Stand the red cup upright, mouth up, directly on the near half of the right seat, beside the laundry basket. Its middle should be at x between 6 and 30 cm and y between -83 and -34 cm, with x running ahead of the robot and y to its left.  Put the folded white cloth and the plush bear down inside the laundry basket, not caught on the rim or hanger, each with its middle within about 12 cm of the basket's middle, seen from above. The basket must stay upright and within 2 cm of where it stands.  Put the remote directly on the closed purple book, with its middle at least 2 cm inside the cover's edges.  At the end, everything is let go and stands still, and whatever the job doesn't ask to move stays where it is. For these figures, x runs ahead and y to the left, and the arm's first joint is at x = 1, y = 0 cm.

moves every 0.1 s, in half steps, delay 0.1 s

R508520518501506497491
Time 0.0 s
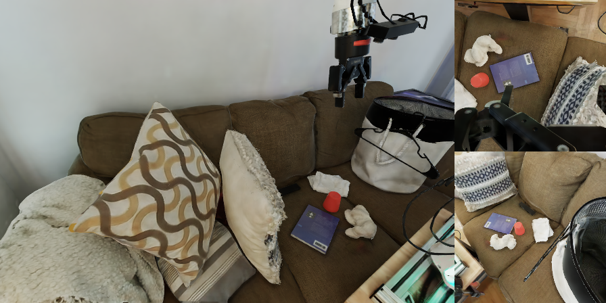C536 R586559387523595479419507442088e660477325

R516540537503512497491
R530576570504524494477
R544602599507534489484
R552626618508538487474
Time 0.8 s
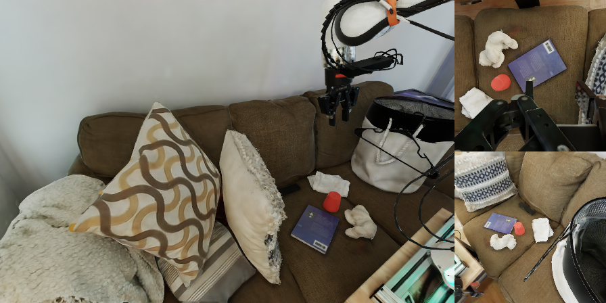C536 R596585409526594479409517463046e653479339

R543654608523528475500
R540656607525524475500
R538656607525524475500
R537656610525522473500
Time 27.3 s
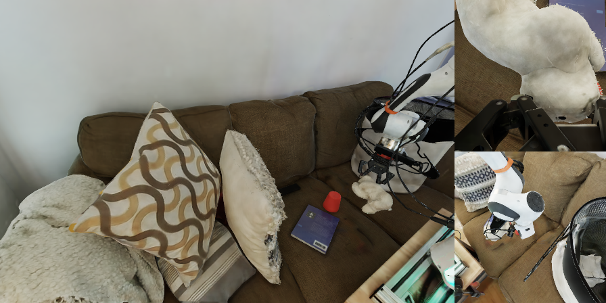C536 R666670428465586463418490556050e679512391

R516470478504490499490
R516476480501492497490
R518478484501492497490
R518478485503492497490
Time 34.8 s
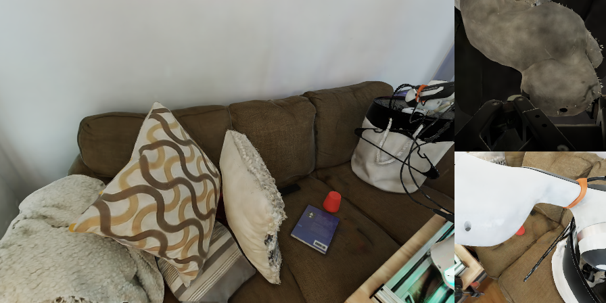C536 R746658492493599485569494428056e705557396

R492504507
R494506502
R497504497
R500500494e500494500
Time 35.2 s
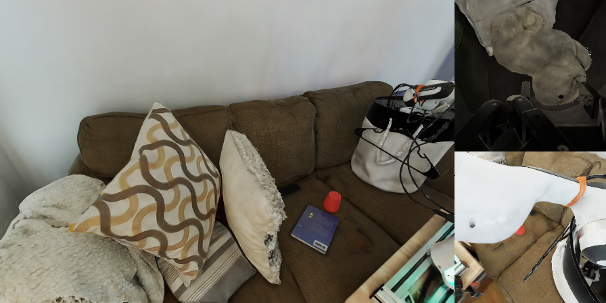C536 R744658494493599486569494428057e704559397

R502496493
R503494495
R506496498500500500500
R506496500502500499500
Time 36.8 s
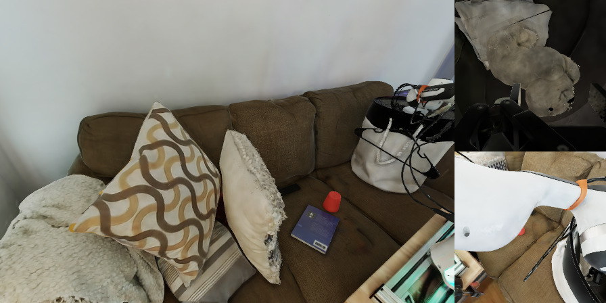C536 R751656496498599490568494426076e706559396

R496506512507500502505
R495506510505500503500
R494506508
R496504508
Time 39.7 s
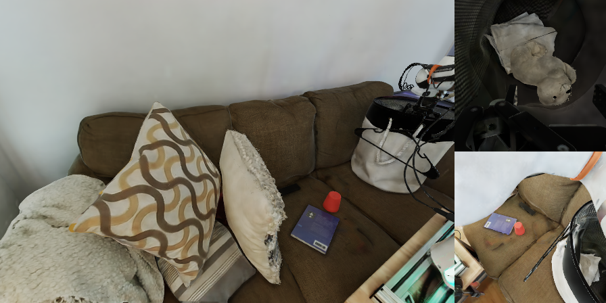C536 R752629505502600501568499427082e706543394

R462314468501516504500
R457316460501518504500
R442322448501530504500
R431328439499540504500
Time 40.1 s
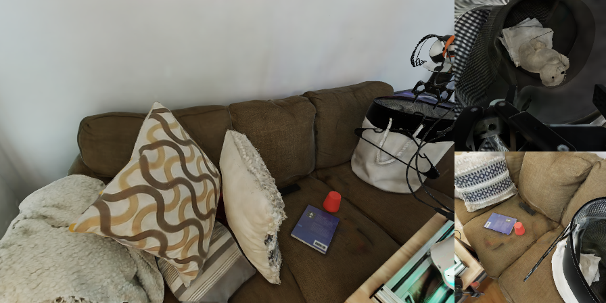C536 R749600504503600504563501422082e704526389

R401376424497566505500
R378422412496588508500
R365472404496602508500
R362504403496610506500
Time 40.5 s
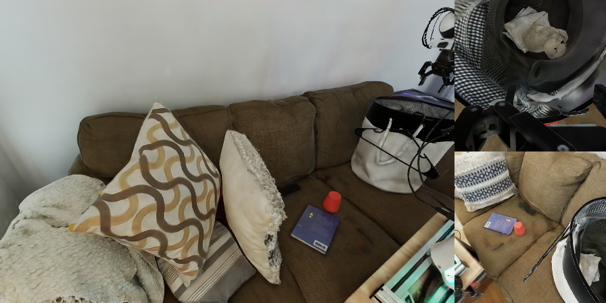C536 R736580497502600504534503406082e698508380

R365516404497612503500
R367518405497614503500
R366518410498614501500
R366518414500614500500
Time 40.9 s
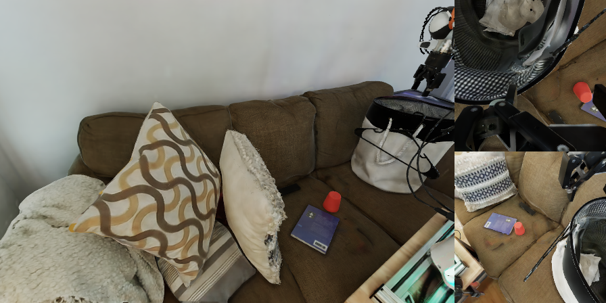C536 R715582485500600500477500403082e689494370

R358534423501614502500
R349548428503612501500
R346570438503606503495
R347586446503600503495
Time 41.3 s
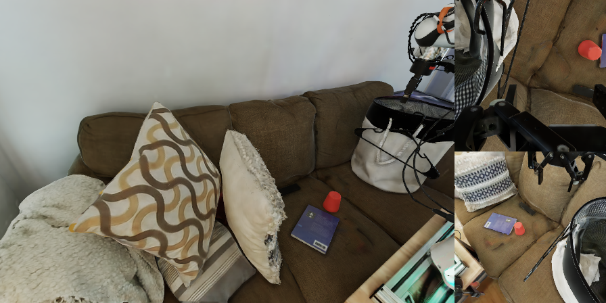C536 R694589475498600499427498431081e679487362

R351598457504592505493
R351604465504586505500
R354608473504582507495
R351608478504580507500
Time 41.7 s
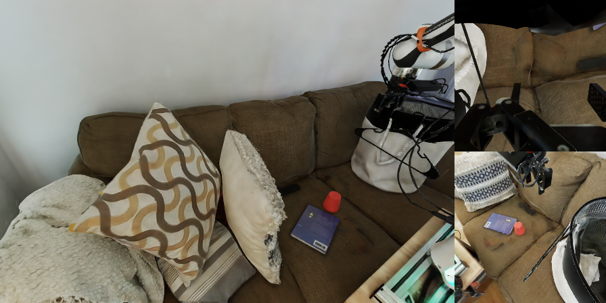C536 R672605467496600500404496473073e674485360

R349612485504580507494
R348616488503578509500
R349618489503578508494
R350620493503576508500
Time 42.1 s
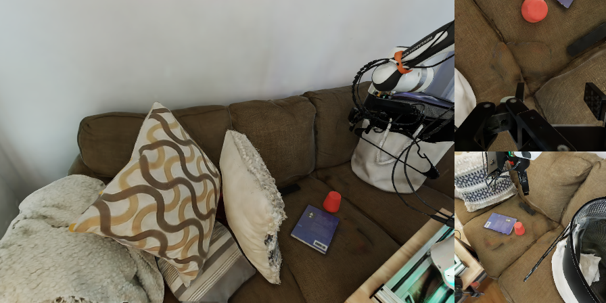C536 R650622461493600504401492515067e669488365

R351622495504576505494
R349624496504574505500
R349628496504574505494
R347632496502572506500
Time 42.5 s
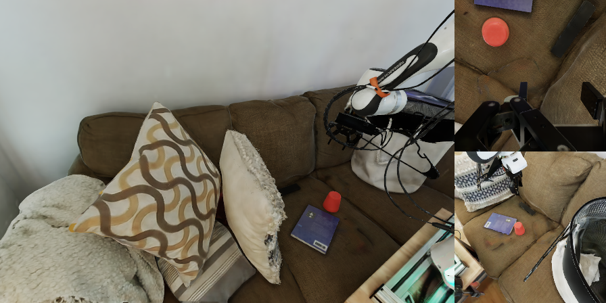C536 R629640457492599508416489553061e661495375

R353640503502566506500
R356648512504560505500
R365660524504550505500
R372672532504542505500
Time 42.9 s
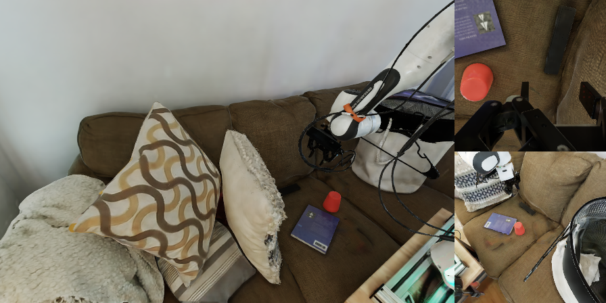C536 R611659453493599512440486579058e645506383

R383686541503530503500
R392694549503520503500
R406690553505510503500
R414682552506504504500
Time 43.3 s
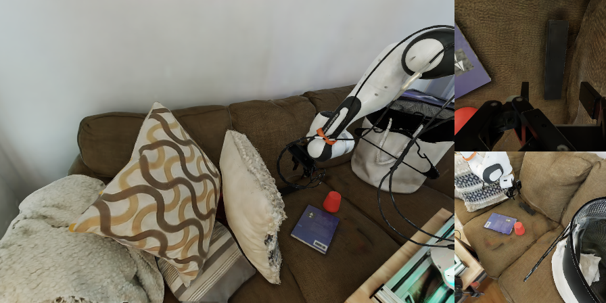C536 R597682454494599513454485587058e630526389

R429650545506502504500
R437618540
R449576532
R457546523
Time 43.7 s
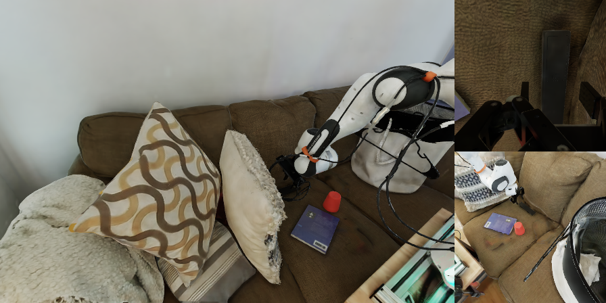C536 R592701459493599515455483588058e625545393

R463526515
R467518509
R468516504
R471518501
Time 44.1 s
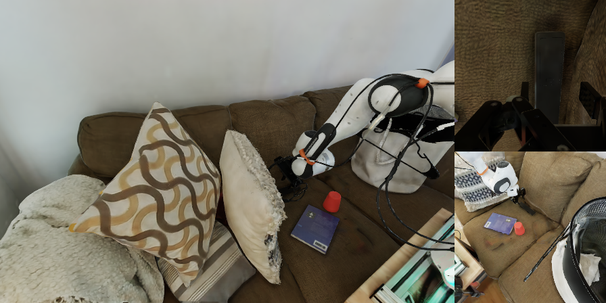C536 R590704461493598517455482588058e624549393

R474518498
R480514498
R489508497
hold
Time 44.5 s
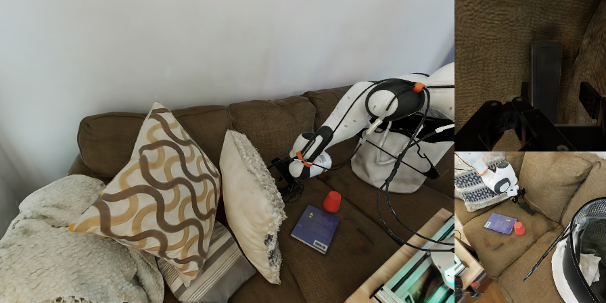C536 R587706461492598517455481587058e623552393

hold
R504496499
R504496499
R504496499
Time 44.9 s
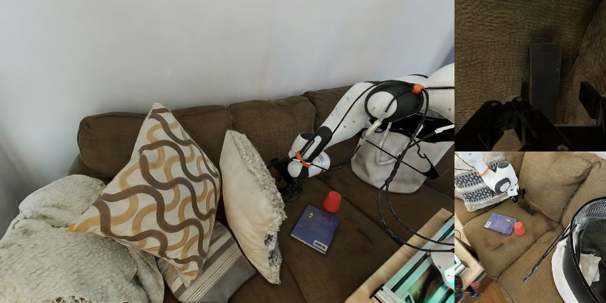C536 R586706461492598517455482588058e623553393

R504496499
R504496499
R503496497
R501496497
R501496496
R499496496
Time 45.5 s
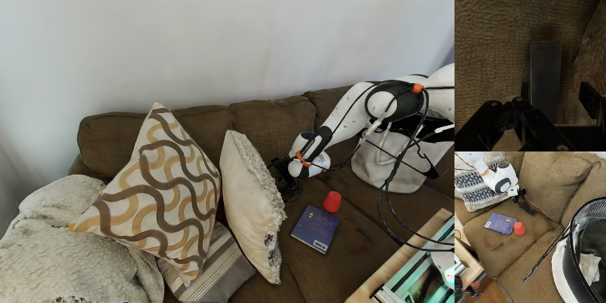C536 R587706461492598516456482588058e623553393

R499496496
R500520500
R500542506
R499564511
R498582520
R495584523
R491578524
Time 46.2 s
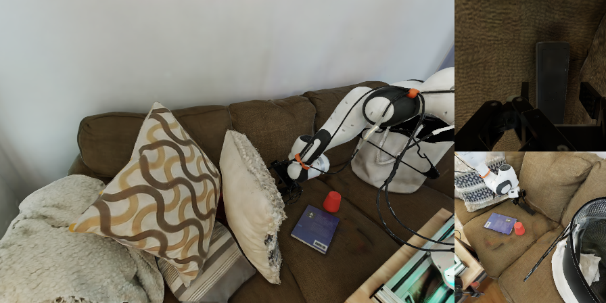C536 R588712461493599515456484588058e623557393

R489564523
R488550521
R490540520
R491534518
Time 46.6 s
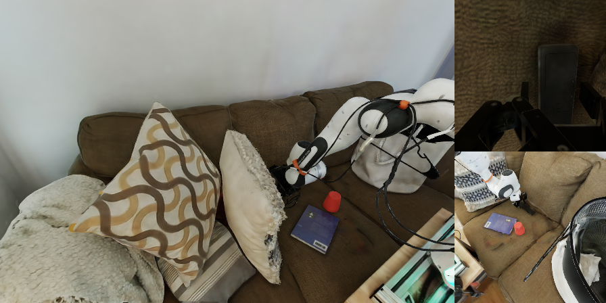C536 R587719462493599515457483589058e623566393

R492528515
R494524513
R496520512
R497518509
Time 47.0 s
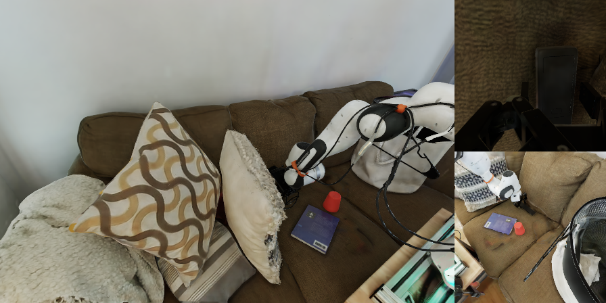C536 R587721463493599515457483589058e624568393

R497516509502496499460
R498516507502496499460
R498514507502498499460
R499512504502498499460
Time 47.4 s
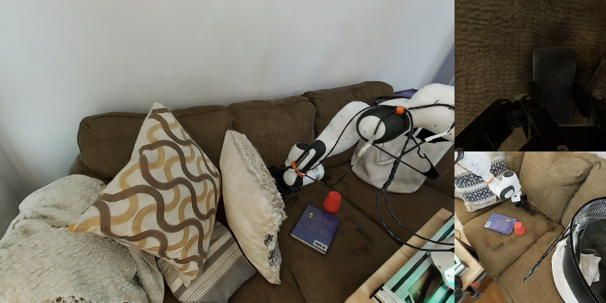C536 R586722464492599515456483588044e624569393

R499510504502498499460
R499510504502498499460
R499510504502498499460
R499510504
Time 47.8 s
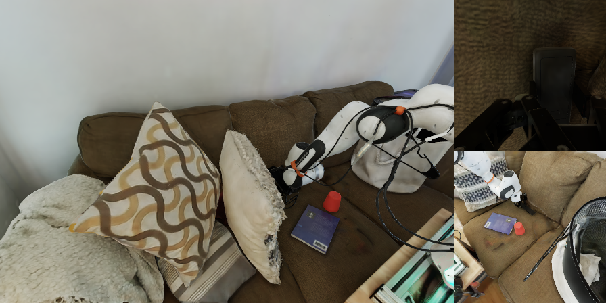C536 R586722464492599515456483588043e624569393

R499510504
R499510504
R499510504
R504492499
R506472494
R514440478
R523410461
R530392446
R535386434
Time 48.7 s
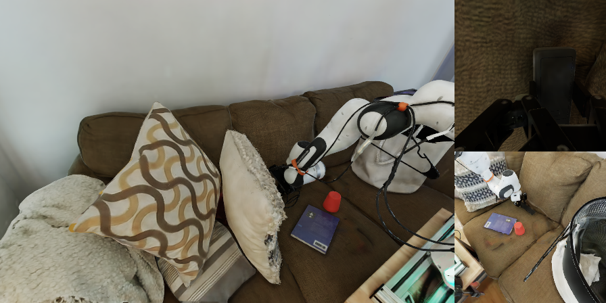C536 R587718463492598516456482588043e623565393

R532400432
R530414437
R523438450
R517454463
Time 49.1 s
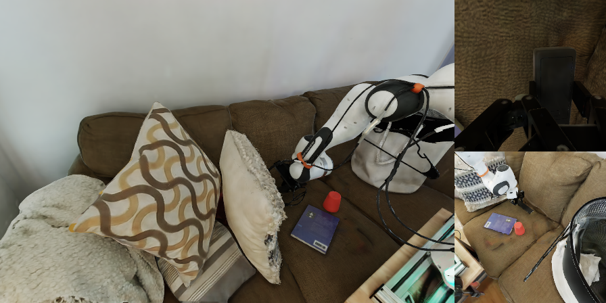C536 R590708457492599515456483588043e623552393

R511466475
R506472481
R506474485
R504476488
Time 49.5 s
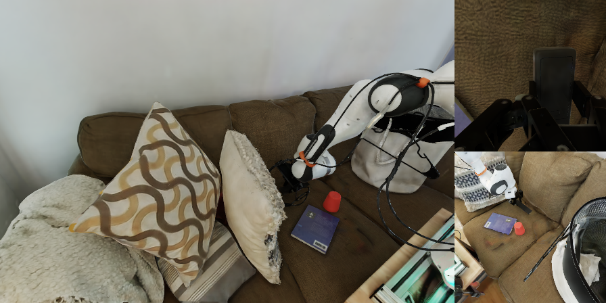C536 R591705455493599515456484588043e623548393

R504478486
R506486485
R506494487
R506500494
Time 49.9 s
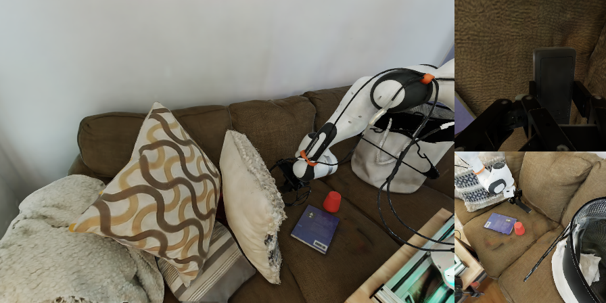C536 R591702454492598516455482588043e623546392

R504504499
R501504504
R499504504
R500504506
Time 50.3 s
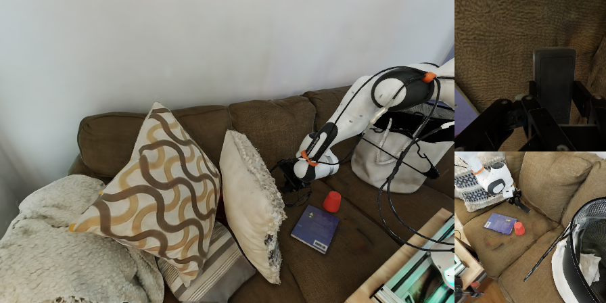C536 R592702453492598516455483588043e623545392

R500504506
R500504506
R499504504
R500504506
R499504504
R499504504
R499504504
R499504503
R499506503
R500506500
R500504500
hold
